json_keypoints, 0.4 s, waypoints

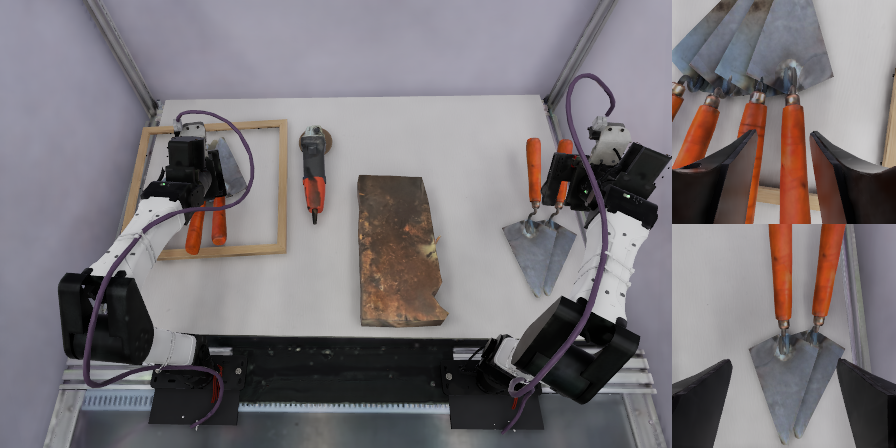R 335 -453 212, 78 -6 -63, -8 -100 -1, 88. L 386 314 147, 72 19 -67, 21 -98 -5, 46. Camera -142 -19 964, 46 4 -88, 2 -100 -3
{"right": {"points": [241.9, -446.3, 287.0, 339.5, -399.7, 212.2, 330.7, -507.0, 211.4]}, "left": {"points": [299.8, 290.9, 227.1, 393.2, 281.3, 145.5, 379.5, 345.8, 148.9]}}

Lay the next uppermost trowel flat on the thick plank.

{"right": {"points": [241.9, -446.3, 287.0, 339.5, -399.8, 212.1, 330.8, -507.0, 211.4]}, "left": {"points": [326.4, 280.0, 155.5, 398.6, 275.9, 54.3, 386.3, 339.1, 64.0]}}
